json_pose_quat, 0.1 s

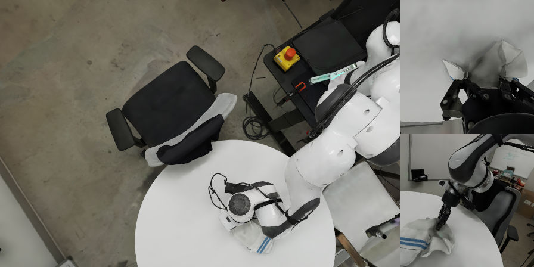R 642 195 57, 1 34 -94, -71 66 23, 68. Camera 664 -102 1210, -6 -9 -99, -82 57 0
{"arm": {"position": [0.642, 0.195, 0.057], "rotation": [0.070, -0.381, 0.909, 0.155], "gripper": 0.068}}

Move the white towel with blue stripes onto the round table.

{"arm": {"position": [0.642, 0.196, 0.057], "rotation": [0.070, -0.382, 0.909, 0.154], "gripper": 0.035}}
